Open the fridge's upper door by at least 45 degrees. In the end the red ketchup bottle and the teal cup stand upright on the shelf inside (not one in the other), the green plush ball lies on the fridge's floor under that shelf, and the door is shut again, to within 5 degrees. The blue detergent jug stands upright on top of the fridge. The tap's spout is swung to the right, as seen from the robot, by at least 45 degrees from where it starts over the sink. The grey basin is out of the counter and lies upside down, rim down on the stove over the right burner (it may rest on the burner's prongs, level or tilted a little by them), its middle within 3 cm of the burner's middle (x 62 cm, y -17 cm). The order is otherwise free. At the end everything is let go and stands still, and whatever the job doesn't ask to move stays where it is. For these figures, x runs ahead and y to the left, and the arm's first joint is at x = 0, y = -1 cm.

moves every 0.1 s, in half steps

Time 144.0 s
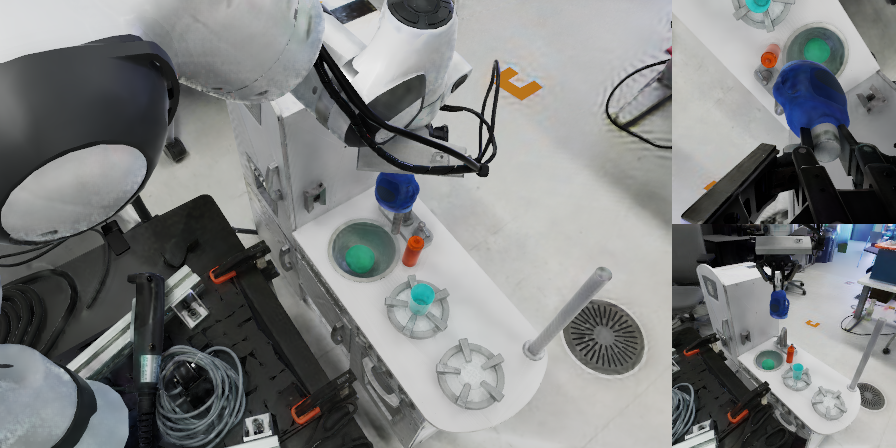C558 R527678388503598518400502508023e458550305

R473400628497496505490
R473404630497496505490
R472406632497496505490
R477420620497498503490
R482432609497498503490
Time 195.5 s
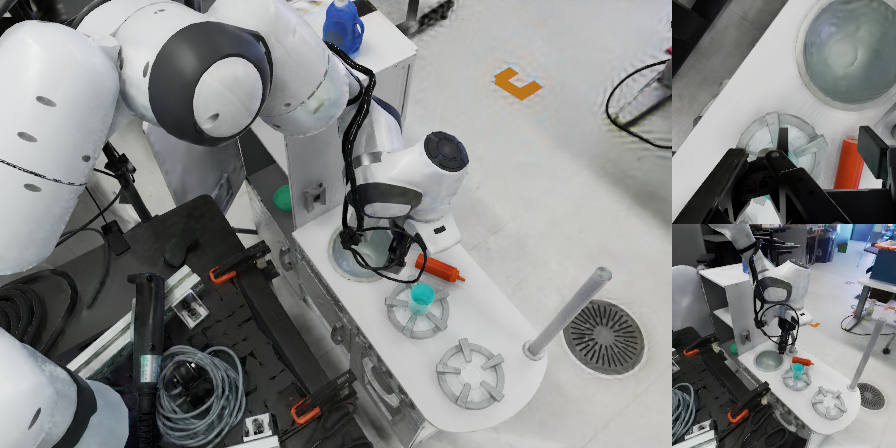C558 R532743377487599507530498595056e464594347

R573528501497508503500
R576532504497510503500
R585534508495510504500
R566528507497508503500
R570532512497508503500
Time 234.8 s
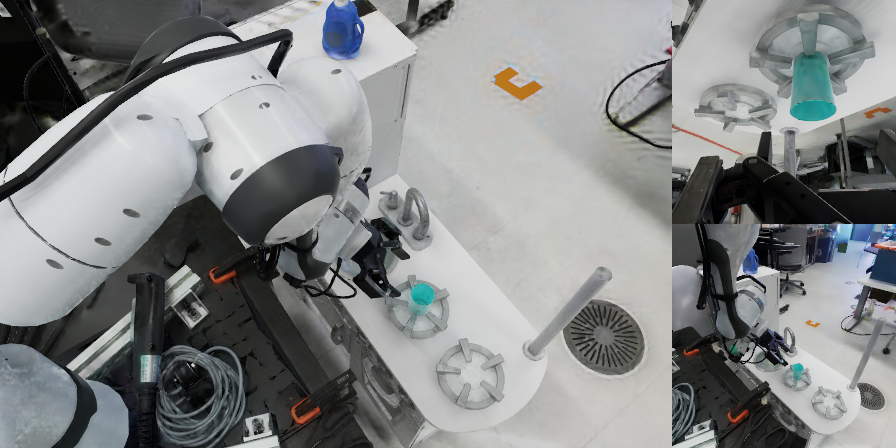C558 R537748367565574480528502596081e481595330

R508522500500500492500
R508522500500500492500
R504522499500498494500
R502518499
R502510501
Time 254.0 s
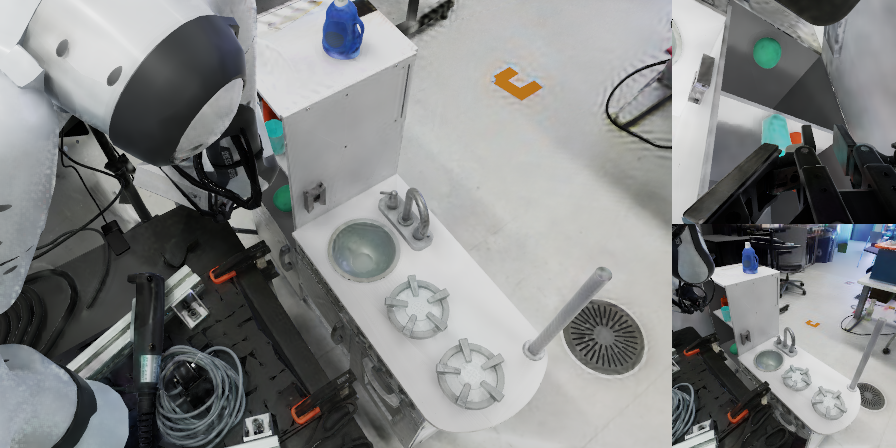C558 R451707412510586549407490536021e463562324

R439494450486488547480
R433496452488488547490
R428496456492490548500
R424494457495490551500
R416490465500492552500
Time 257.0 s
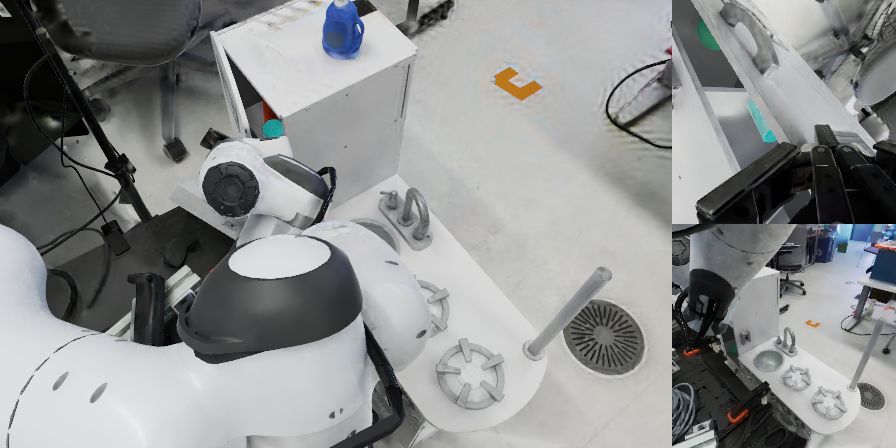C558 R461702410488568572419452532000e495603277

R553502521497510482500e502520483
R547502518498508484500e501524481
R540502516499508488500
R535502513497508490500
R532502510496508493500
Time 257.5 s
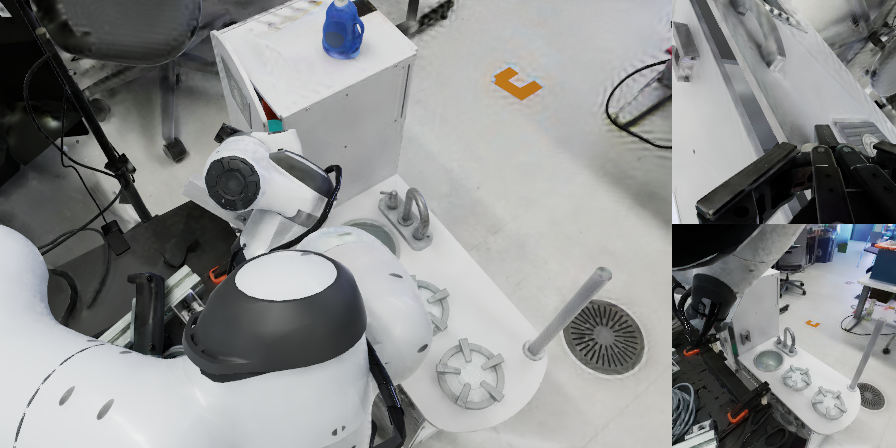C558 R467702413495568573416457534000e495605275

R527502509496508493500
R527502507496508493500
R527502507496508493500
R527502507495508491500
R522502506496506493500
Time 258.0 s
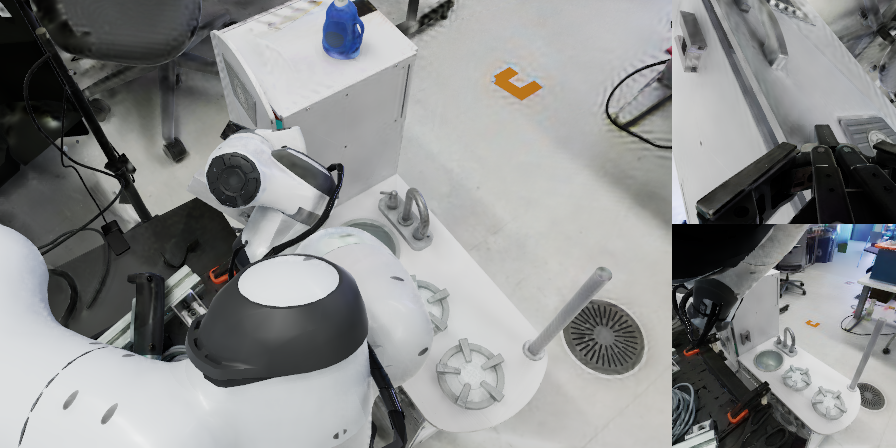C558 R470702414498568573416459536000e495607275

R518502503496504493500e499510490
R515502502496504495500e499510490
R513502501495504495500
R510502499495504497500
R510502499495504497500
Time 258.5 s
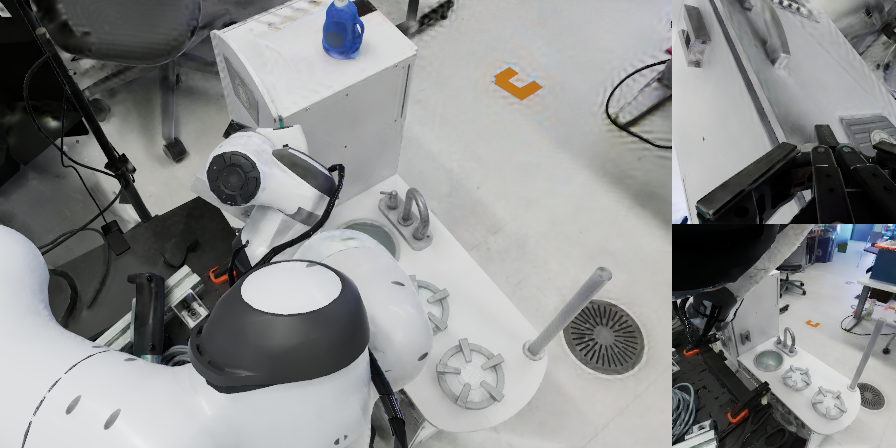C558 R471702415500568573415461536000e496608275

R508500498495504497500
R503500497
R499500496
R496500495
R496500495
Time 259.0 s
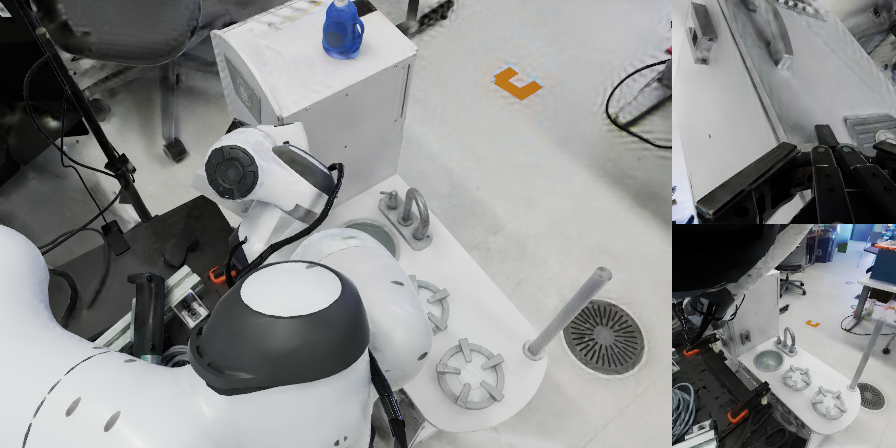C558 R473702415502570572416462538000e495608275

R496500495
R497500497
hold
hold
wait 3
R517512479496498501500
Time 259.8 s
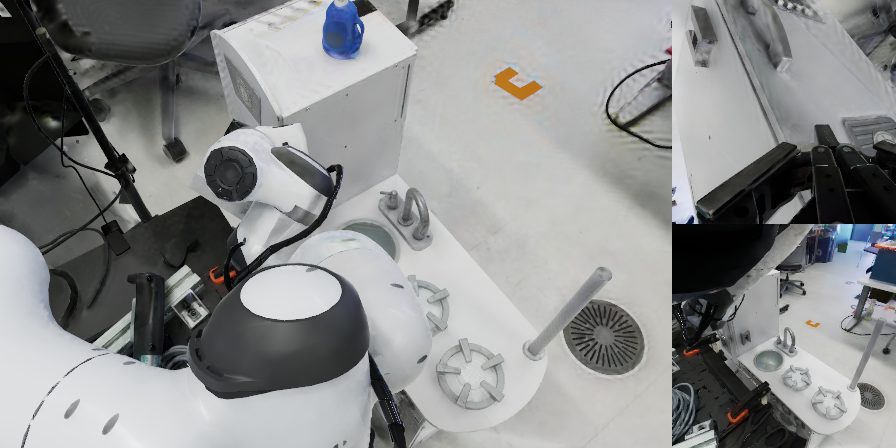C558 R472702415501570572416462538000e495608274

R533524456494498500500
R532524456494498500500
R540528443492496500500
R545528436492494502500
R551532430490492501500e492456492
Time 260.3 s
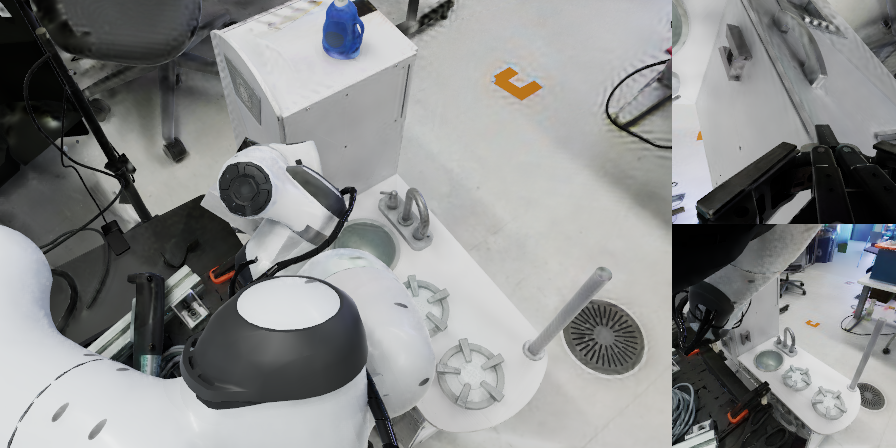C558 R477707408502573569416464540000e495606271

R563534429489494499500
R568534431489494499500
R569536435489494499500
R553526452491494498500
R555528460491496496500
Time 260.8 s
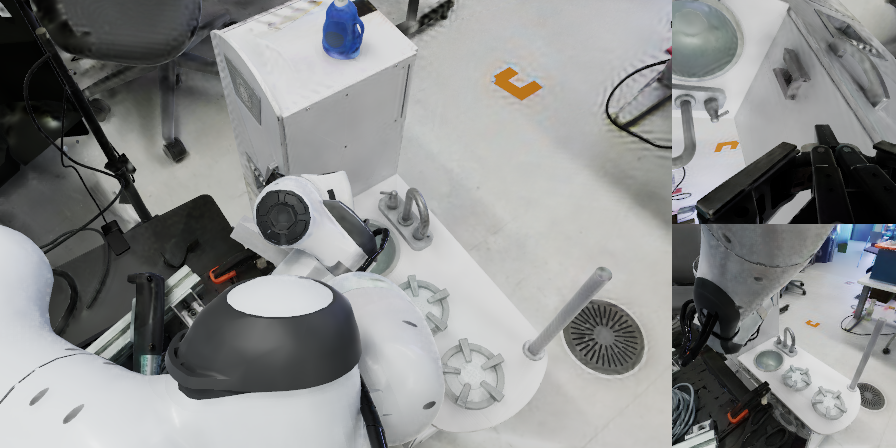C558 R490715394502578563415468543000e493601268

R559532467489498497500
R566540467486498495500
R554532477489496497500
R561532487488498495500
R567536496488502493500e506486561
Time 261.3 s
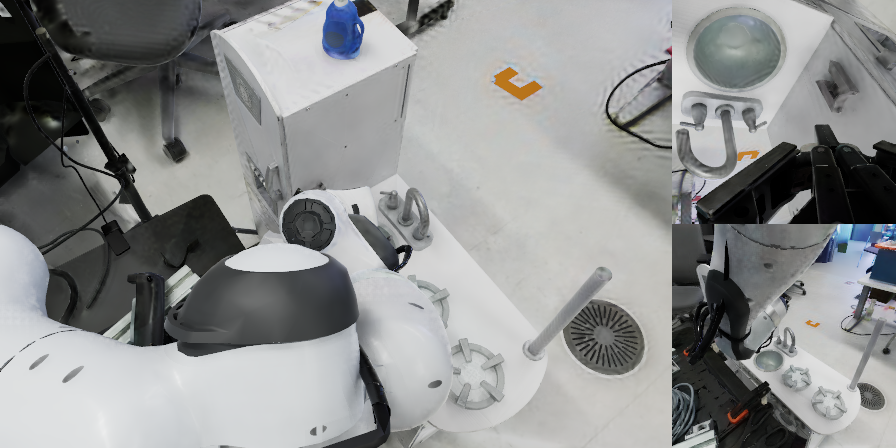C558 R501722388506583556416474547000e493598273

R577544500485504492500e507492564
R561536502488502493500
R561544512485506492500
R565550524485508492500
R573558532483512490500
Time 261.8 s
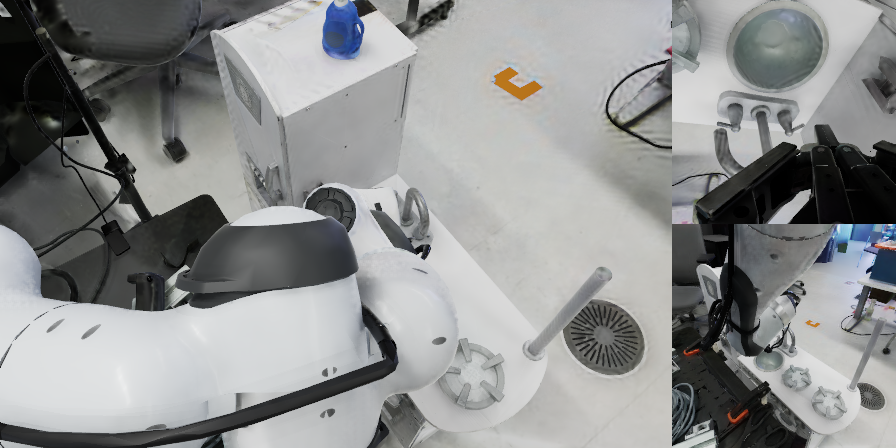C558 R513728388513587548418482554000e494599280

R558550532485508492500
R557552540488510493500
R558558546488510495500
R566566550486514495500
R551560544489510497500
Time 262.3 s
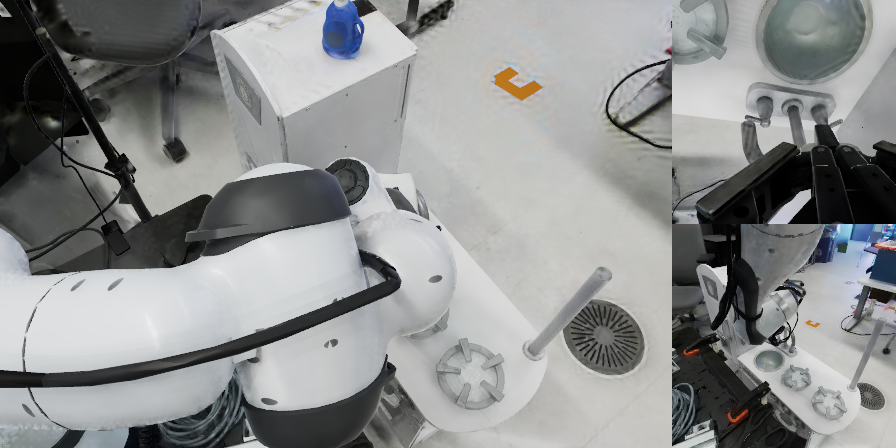C558 R525735394520590538423490563000e495601291

R556562545489510499500
R563564541490510501500
R575566540488512501500
R585566529490514503500
R588564517493516504500
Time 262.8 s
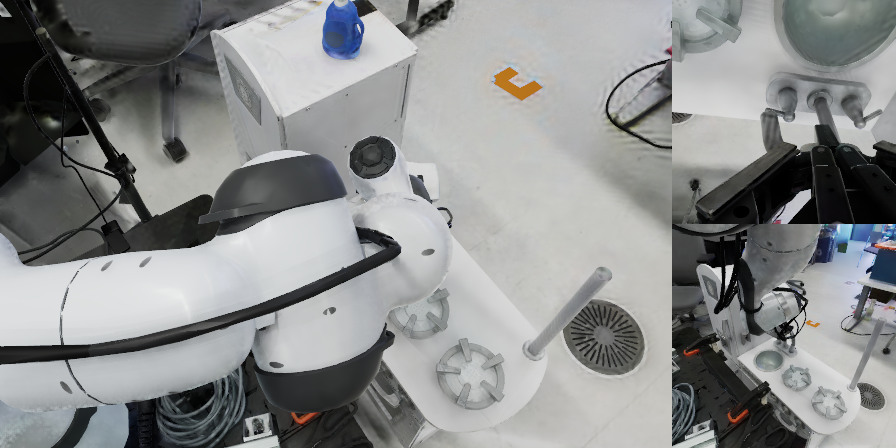C558 R536740399522593530429494570000e495608299

R589562509495516504500
R588556509492520508500
R583552517490526515500
R535556505486526518500e491556544
R489564491486522518500e491536542
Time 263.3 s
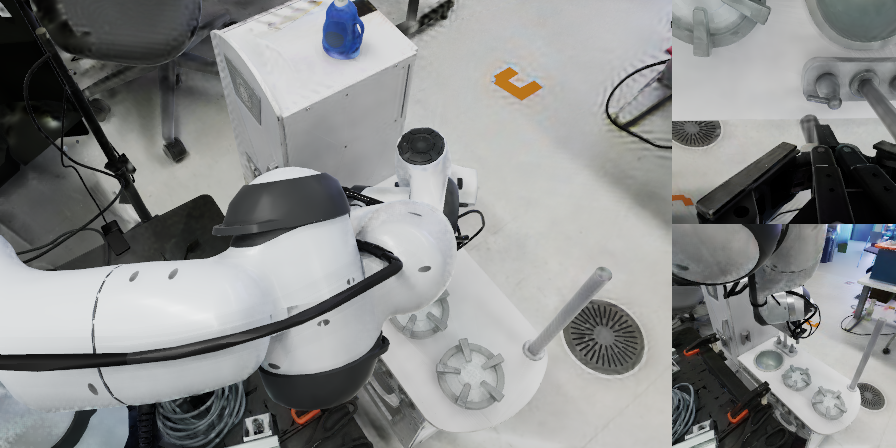C558 R551746398518596521442493581000e495617302

R451574472482518517500
R455564471485512512500
R451560464486514510500
R442556456485514512500
R432558450483516513500
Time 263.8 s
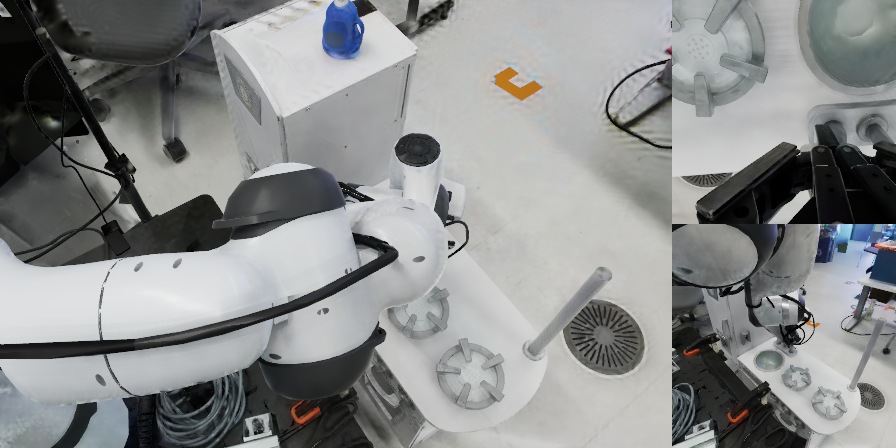C558 R542755393509599512449495586000e495619305

R438550457486514510500
R442546462488512509500
R449540464488510508500e495494520
R454536467489510507500e494492522
R460532469489508505500
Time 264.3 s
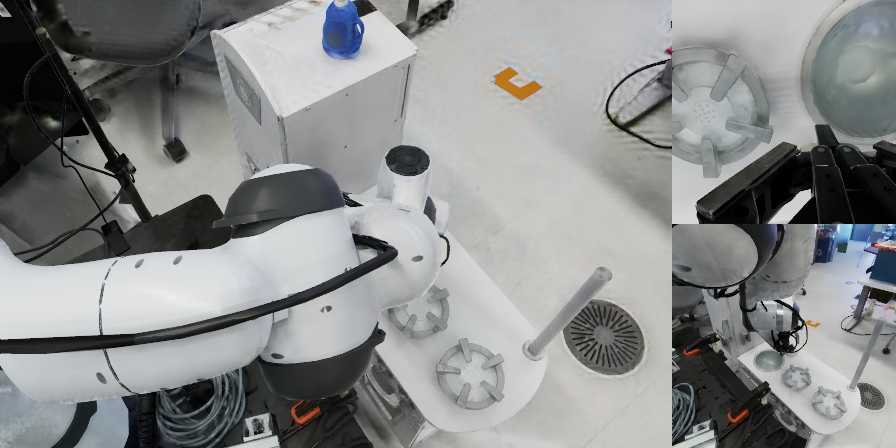C558 R533762387502600506454496589000e495619305

R468524475490508503500
R475518478492506500500
R478516479492506500500
R480514479492506500500
R480514479492506500500
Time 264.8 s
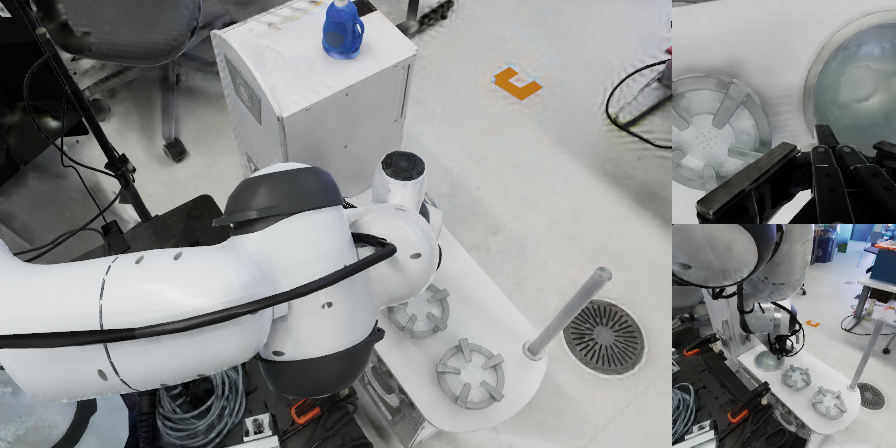C558 R529764385499600504456496590000e495620305

R480514479492504500500
R483512482491504498500
R485510483491504498500
R490508486493504498500
R492508488493502496500
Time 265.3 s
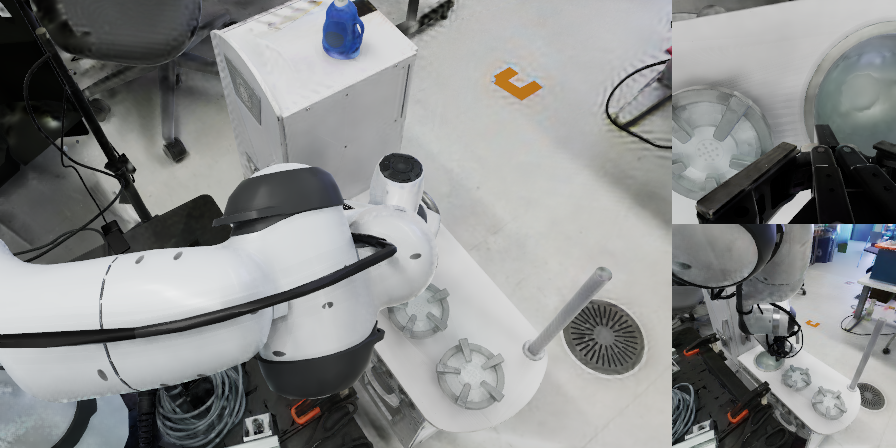C558 R527765384498600503457497590000e495620305

R493506489493502496500
R493506489493502496500
R495504491495502497500
R498500494
R501500496
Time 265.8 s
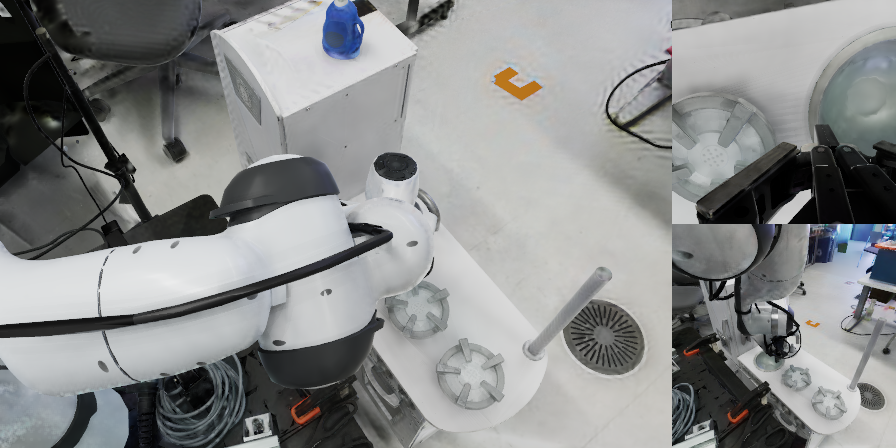C558 R527766382499600500458500591000e494619307

hold
hold
hold
hold
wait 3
R499500502502500499528
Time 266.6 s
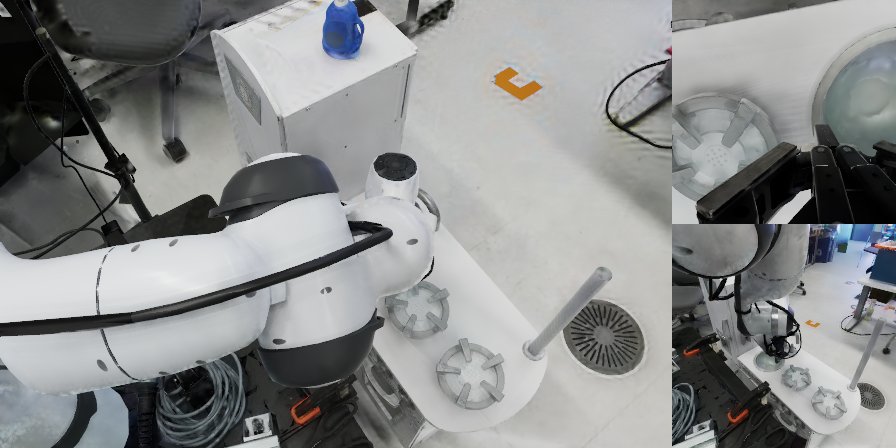C558 R527766382500600499458500591002e494618307

R499500502502500499528
R499500504502500499524
R501500504502500499515
R501500504502500499506
hold
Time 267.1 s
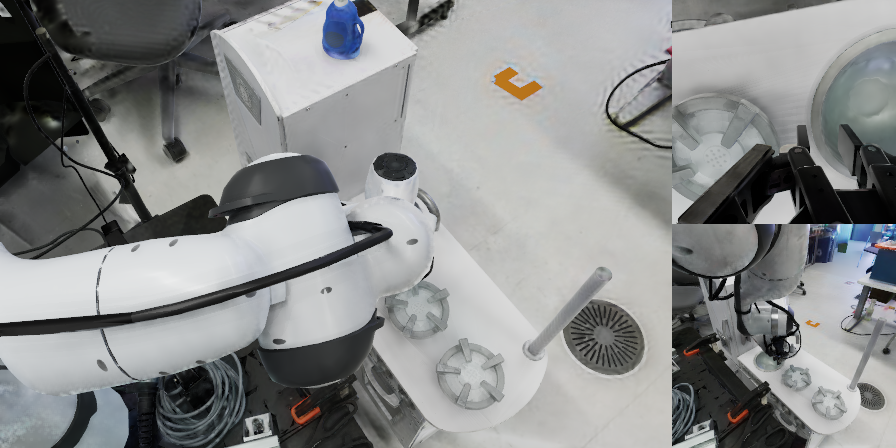C558 R526766382500600500458500591028e494618307

hold
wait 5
R502522499
R502540501
R504554501
R507552504
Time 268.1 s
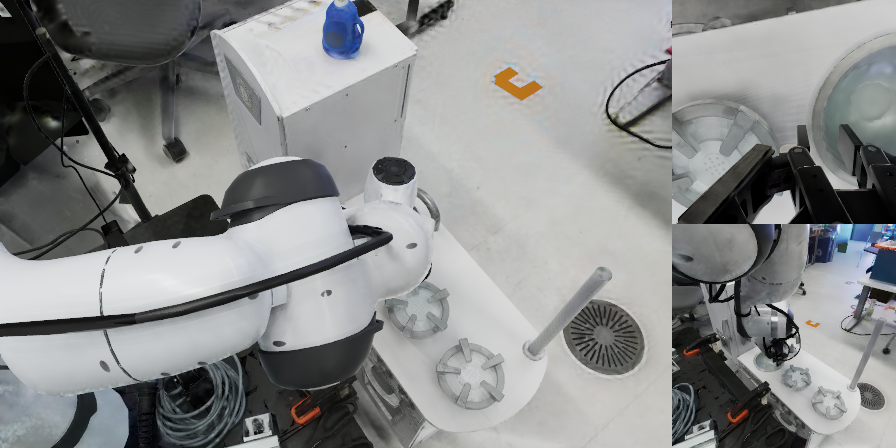C558 R526768381499600500459500591028e494620307

R511552509
R513546511e488542530
R514542513e486536533
R513540511
R509536512
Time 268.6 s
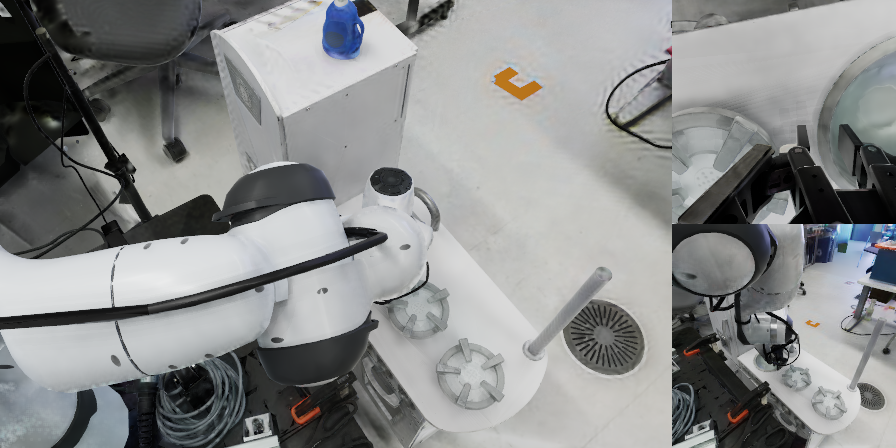C558 R526774381500600500459500591028e493624309

R509534512
R509530510
R507528509
R507524509e488520526
R507522509e488518526
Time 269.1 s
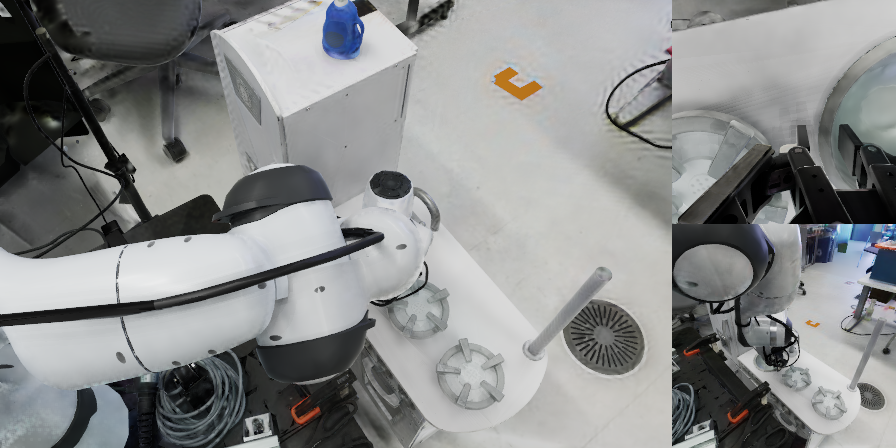C558 R526777381500600500459500591028e492626311

R507522509
R507518509
R507516509
R506516507
R506516507
R504516507
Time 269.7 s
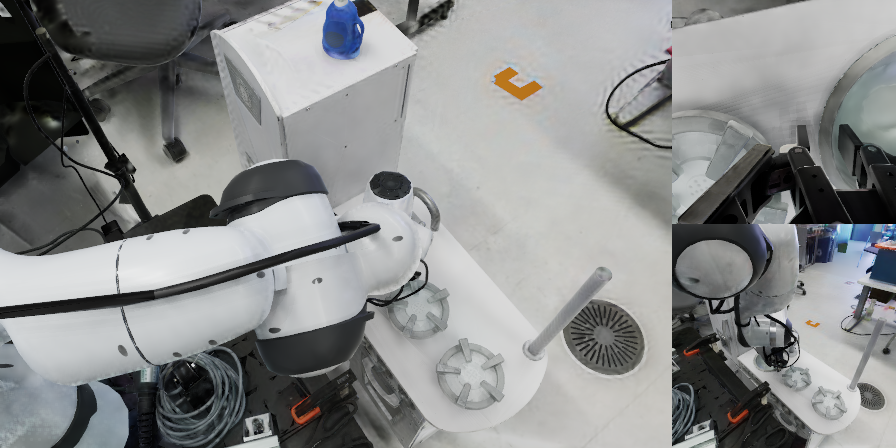C558 R527777381501600500459500591028e492627312

R504516507
R504514507
R502510506
R501506504
R500500500
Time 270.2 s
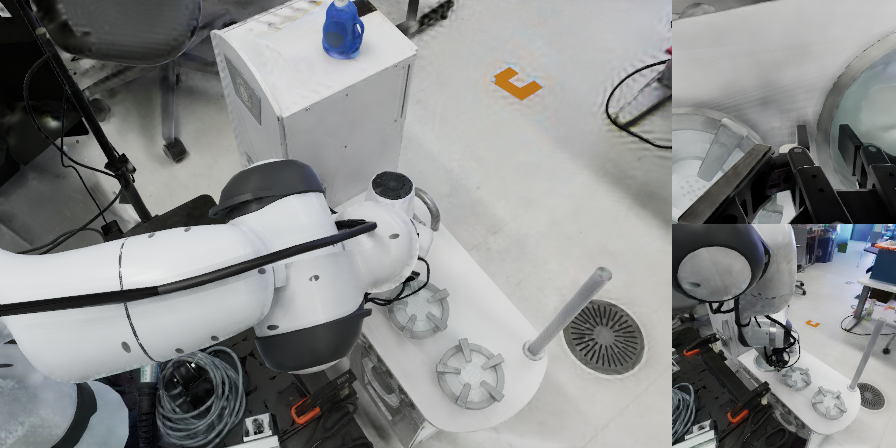C558 R527779382500600500458500591029e491628314

hold
hold
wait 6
R498500499500500500472
R498500499500500500472
R498502499500500500476
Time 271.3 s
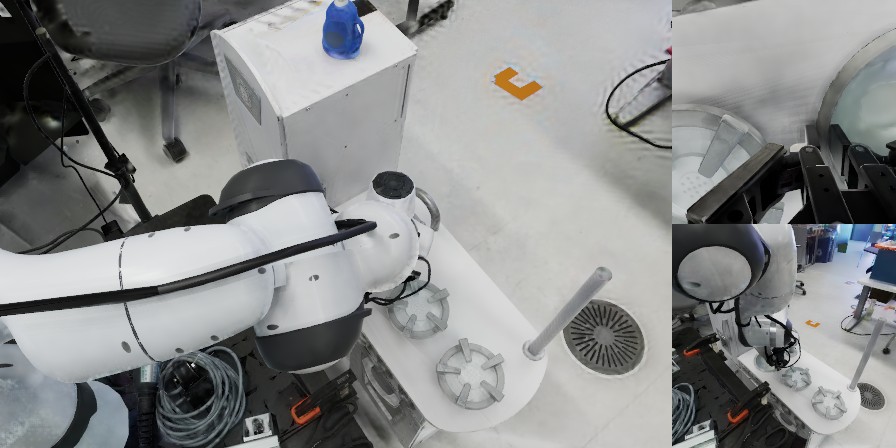C558 R527779383500600500458500591013e491628314

R496502499500500500486
R496502499500500500489
R496502499500500500489
R496502499500500500489
R496502499
R496502499
R496502499
R496502499
R496502499
R496502499
R496502499
R496502499
R495478497
R495452497
R495412497499500502490
R495372495
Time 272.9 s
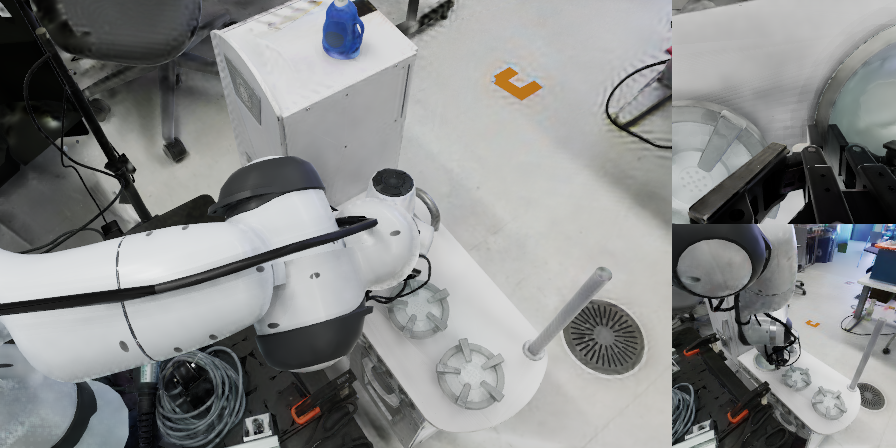C558 R528775384500600501458499591012e492625313

R513352465e513356465
R527348431e512346447
R536374405494498502490
R536402390492496502490
R520432407493496504490
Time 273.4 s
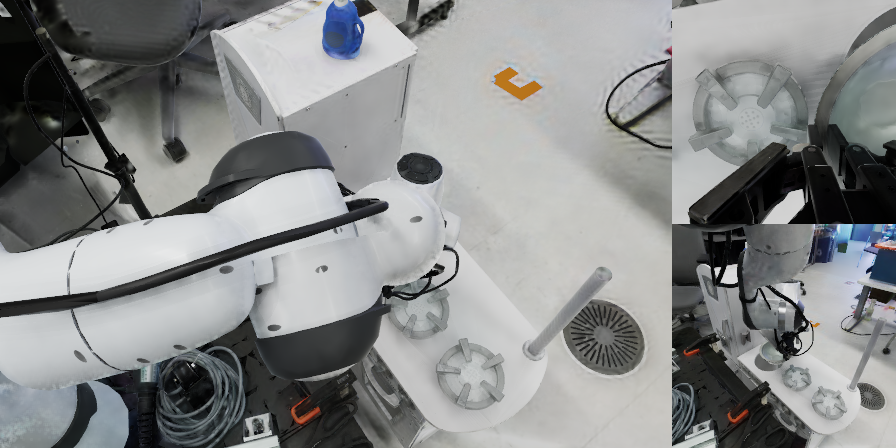C558 R537756375501600502458498591012e494609306

R517450412493496504490
R521456419495496504490
R528456420495496504490
R537456415e499452457
R542456412e497454457
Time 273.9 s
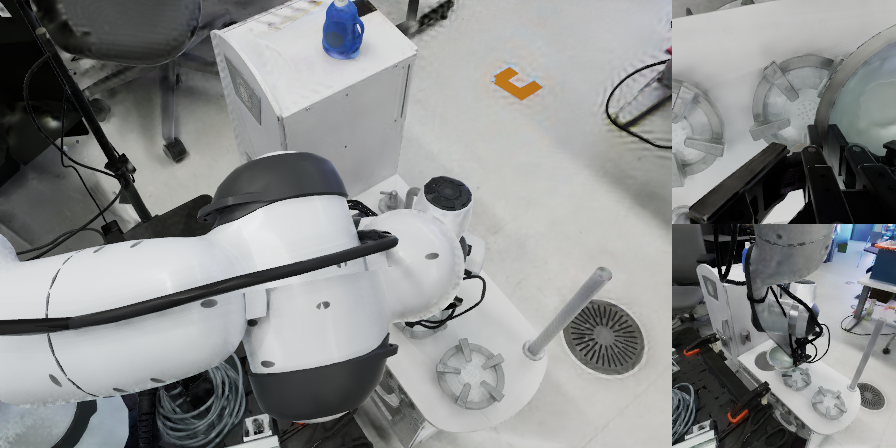C558 R545753361500600502457498590011e495605297

R544458411494496502490
R528462434
R528466434
R531470431
R538470421
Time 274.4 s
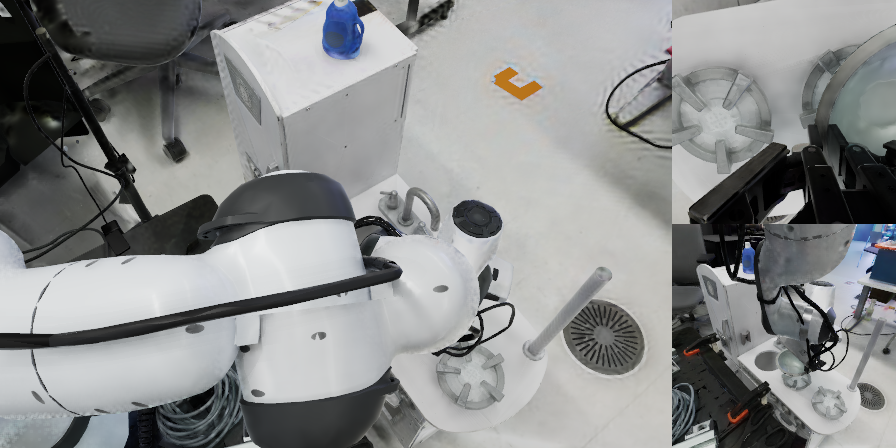C558 R552751350501600502456499590011e496603291

R532472435
R537474432
R541478431495496504490
R550478424495496504490
R539480439e499492482
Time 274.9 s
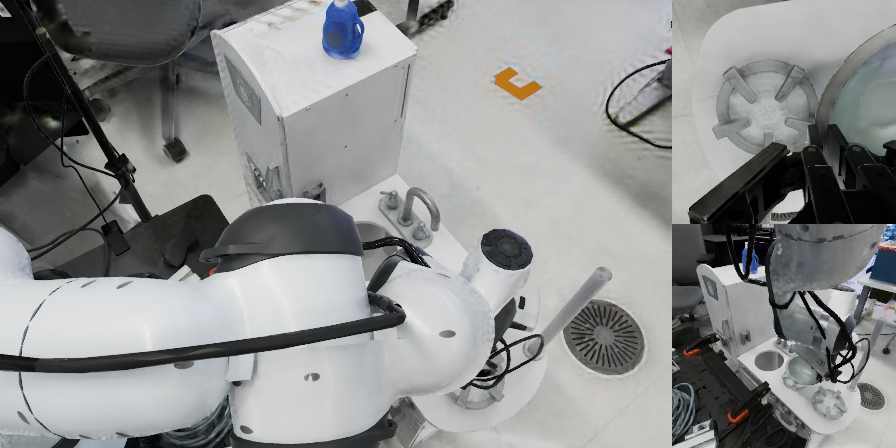C558 R560750337501600501455499589011e496603284

R541486439e499498482
R543492438
R549496430
R540496443
R542504441
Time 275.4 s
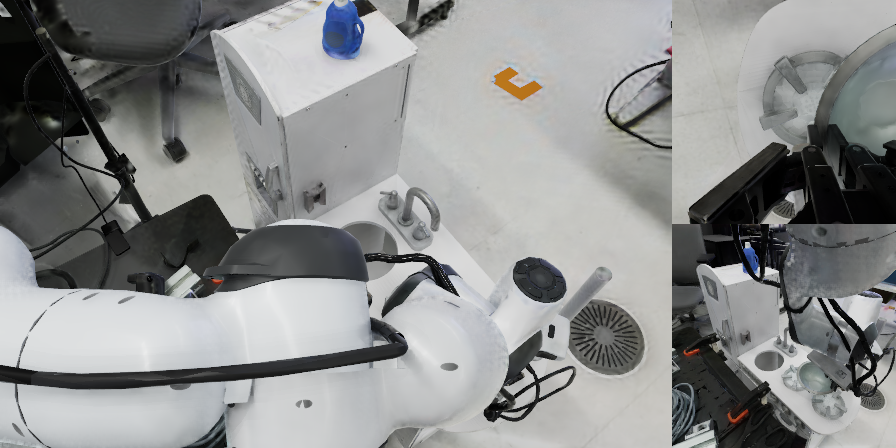C558 R569749324501600501455500589011e496604280

R542508441499498502490
R542510443
R535508453
R529512461
R523514471e502526499
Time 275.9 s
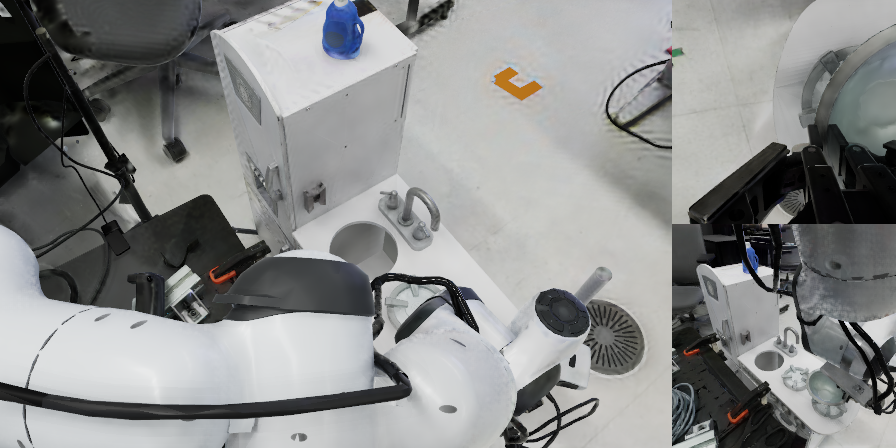C558 R576752315502600501454500589011e496609276

R519514478497498505490e503526503
R517514479497498505490
R516510481
R513506486
R508506492
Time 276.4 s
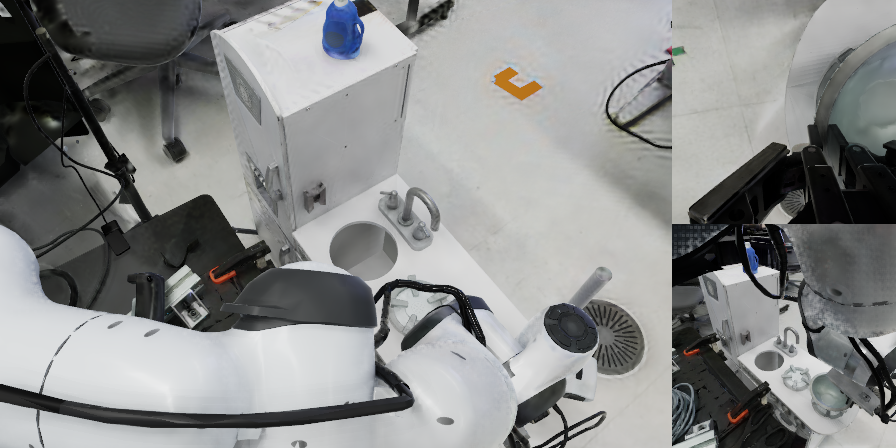C558 R578755312501600501454500589011e496613276

R504508493
R503512495
R503512495
R501510496
R499510496
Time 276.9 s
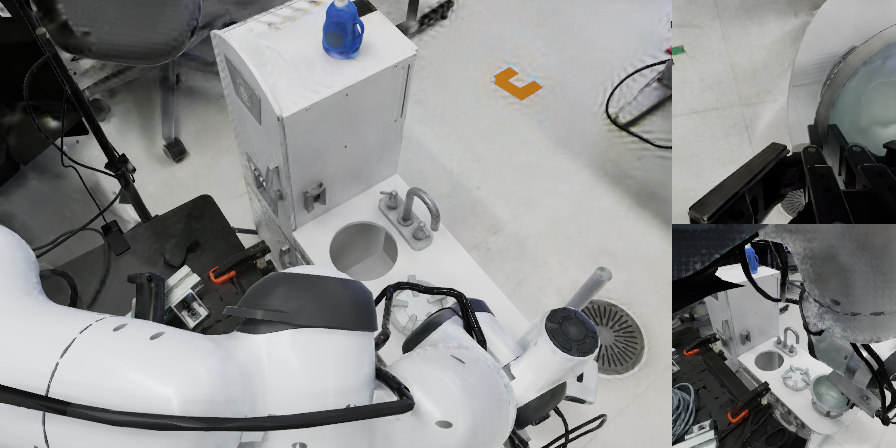C558 R579756311502600501454499589011e496614276

R499508498497500505490
R498508499497500505490
R498506499497500505490
R498506499
R496506499
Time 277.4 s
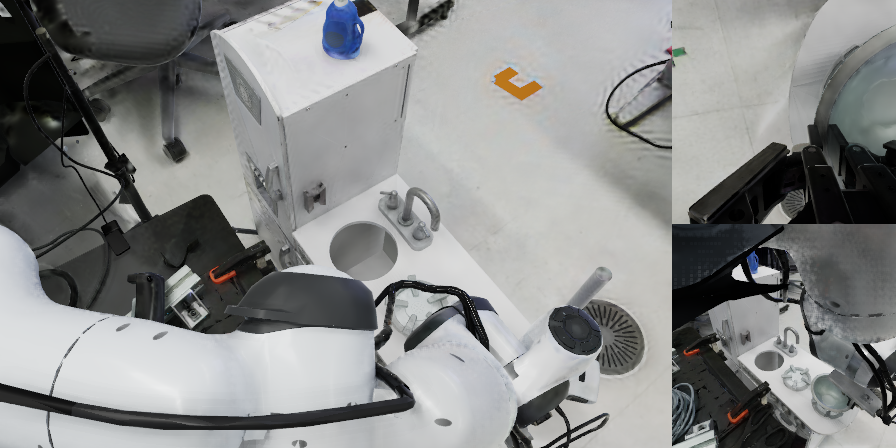C558 R579756311500600500454500589011e496615276

R495504497
R495504497
R493504498
R493504498
R494502500
R494502500
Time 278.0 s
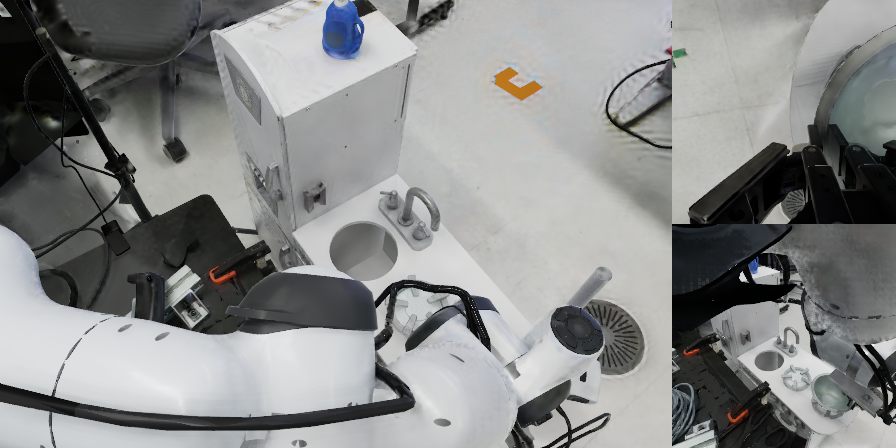C558 R579757311500600500454500589011e496616277

R494502500501500502525
R494502500501500502525
R494502500500500500524
R504492501501500498514
R515482500501500496505
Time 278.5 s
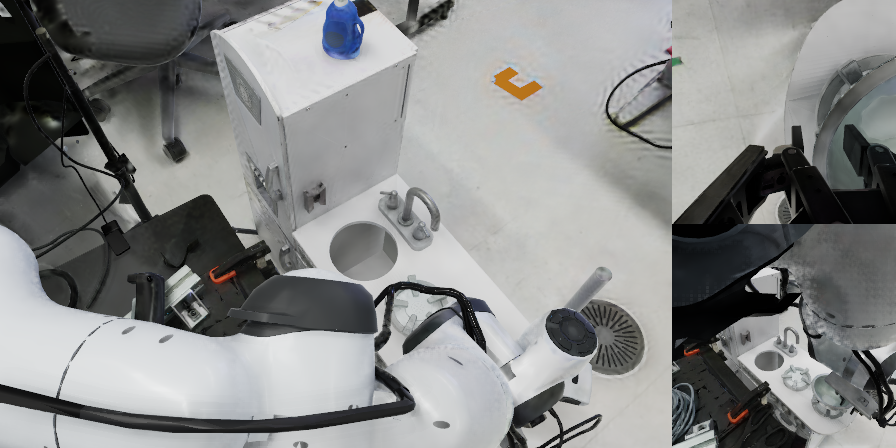C558 R576760311497600500454499589036e496617277

R518480499
R515480500
R509484502
R505490503
R499496502
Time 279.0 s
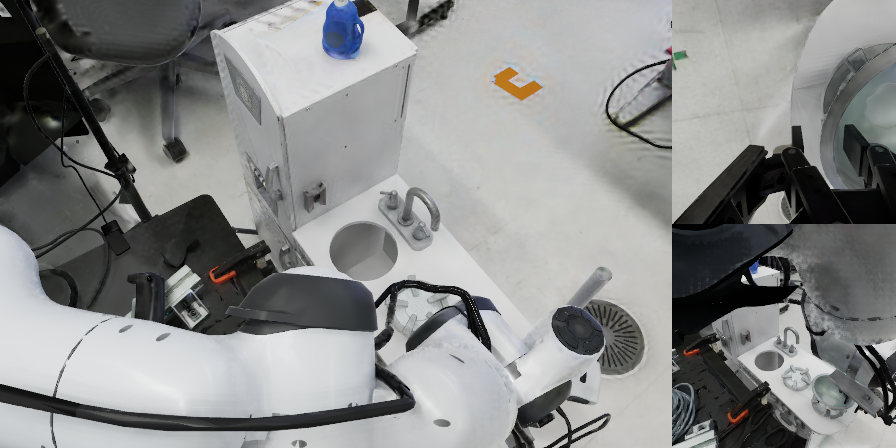C558 R579757311499600500454500589036e496616277

R495500504
R492502502
R492478502486498495500
R492456502473496493500
R488438516459494486500
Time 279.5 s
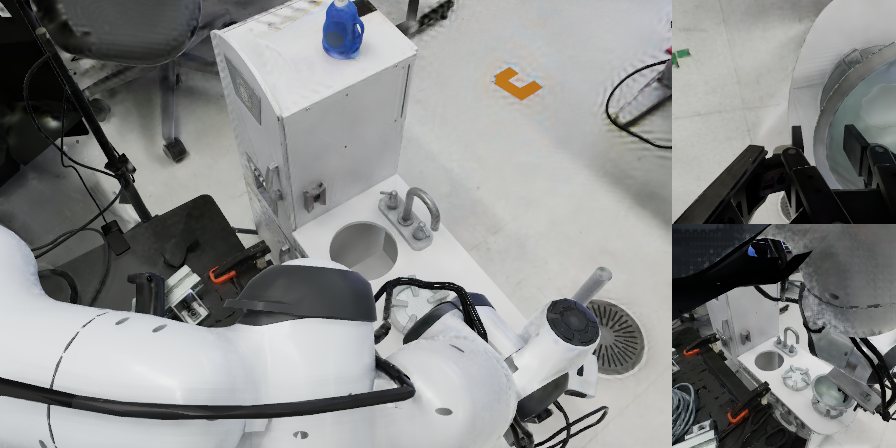C558 R578755312501600496452504588036e496613280

R480430534450492483500
R469434552444492478500
R458442559442492477500
R466456534456496483500
R465464532457496481500
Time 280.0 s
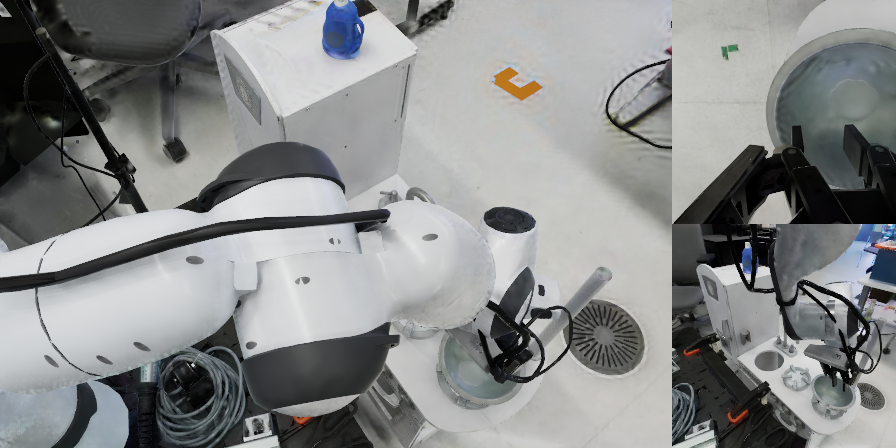C558 R572747325513595471448531579036e494602300

R467468530456496477500e465470615
R476476517465496478500e470478593
R470480533462494473500
R465482547459492470500
R476482534466494474500
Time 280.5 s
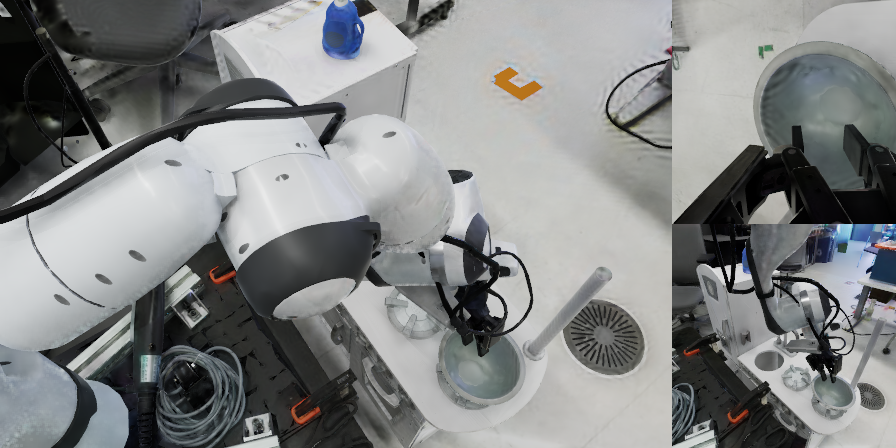C558 R565745332524585454449552569036e489600317

R470488543465492470500
R471496545464488466500
R471508545463486463500
R470518548462486461500
R483518536473490468500e452556582
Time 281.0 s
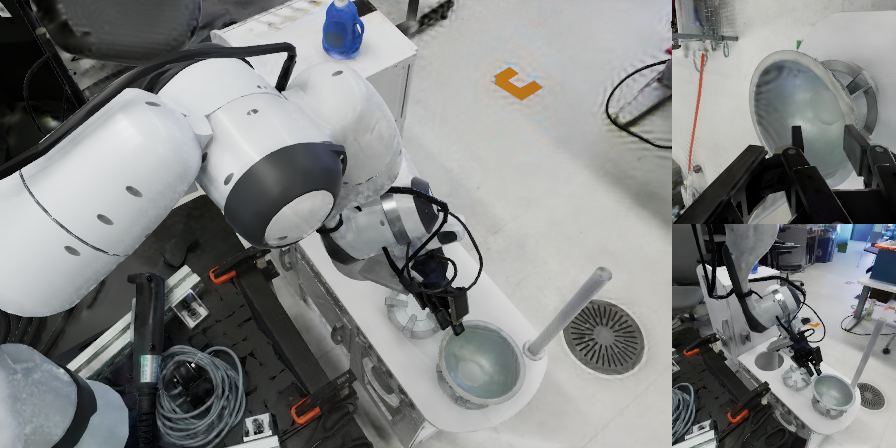C558 R555746340540570440454571553036e481602333

R496522532475490470500
R508520529477490469500
R514522527479490470500
R512524530482488472500
R512522530484490473500
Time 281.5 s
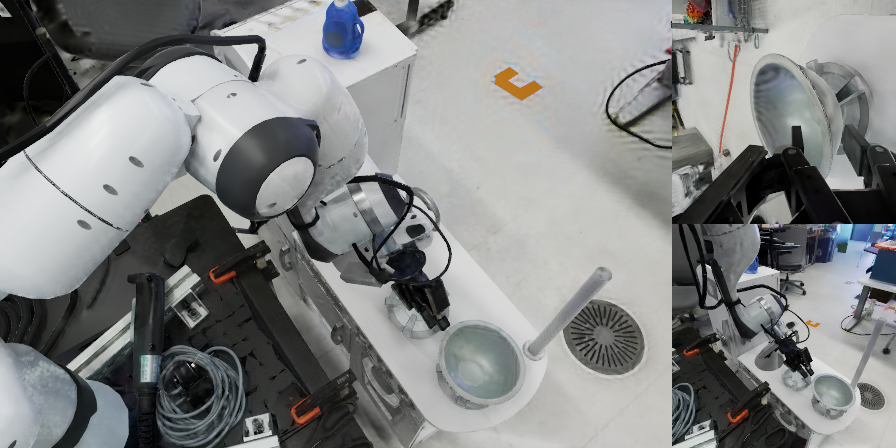C558 R551750343549558435460581542036e474610342

R514520527485490475500
R514516527487490477500
R514516527487490477500
R514514527487490477500
R514512527490490478500
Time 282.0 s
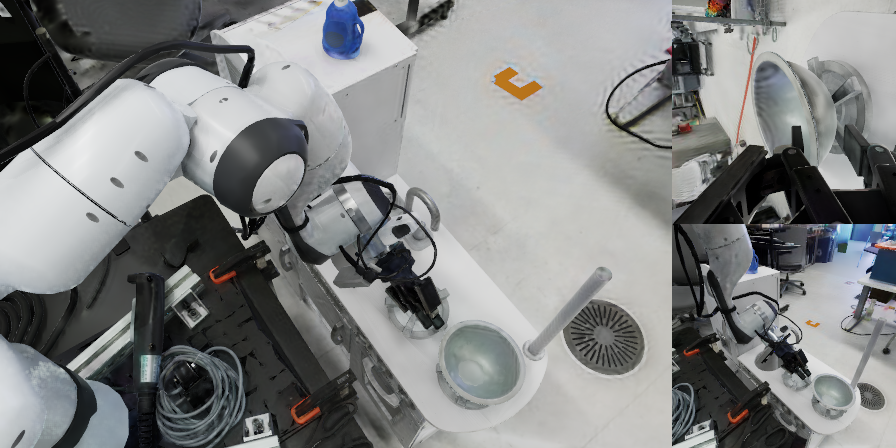C558 R550752344555550433465586536036e471616346

R515510525493492481500
R517506522496494485500
R520502519496494486500
R520498519496496486500
R518498520496496486500
